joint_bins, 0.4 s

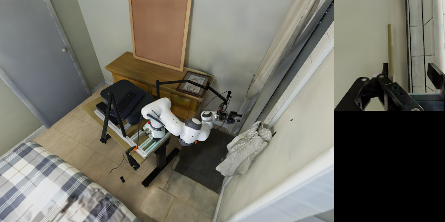R joints -12 87 62 -119 150 77 -65, 522 494 229, 91 22 36, 24 -97 -2, 62. Camera 652 -603 1281, -46 51 -73, 74 67 0

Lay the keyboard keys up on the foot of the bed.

134 131 100 125 107 86 141 179
